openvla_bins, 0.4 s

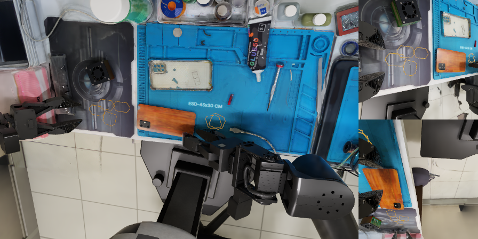R 34 37 748, -55 -29 79, -84 13 -53, 40. L -286 -19 802, 78 -17 60, -6 94 34, 41. Camera 733, -19 31 -93

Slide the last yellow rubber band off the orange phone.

133 140 90 129 128 128 112 111 138 93 129 128 128 115
